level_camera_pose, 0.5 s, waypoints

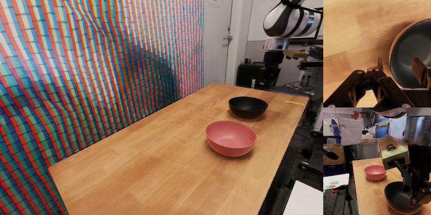R 479 287 739, -12 99 -9, -86 -15 -49, 44. Camera 416, -4 43 90, 100 8 0
R620572435488599491414485451044

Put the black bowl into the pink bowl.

R618572436487599492415485450044
